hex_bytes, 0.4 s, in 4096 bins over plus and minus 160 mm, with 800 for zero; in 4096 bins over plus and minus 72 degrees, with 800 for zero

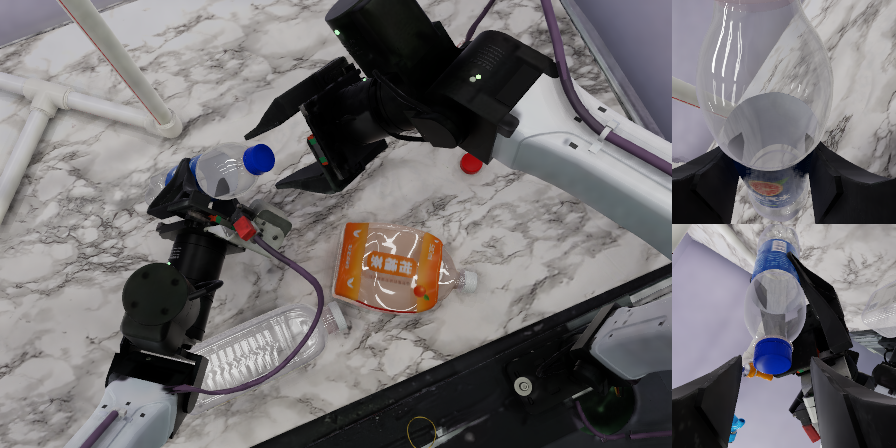R -64 542 206, -68 73 5, 47 49 -73, 55. L -156 629 211, 19 12 98, 70 68 -22, 50. Camera 777, 0 97 24, 100 0 0

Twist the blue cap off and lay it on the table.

8078008047FB7FF802DBE7FD8068007FD7FF801EB7
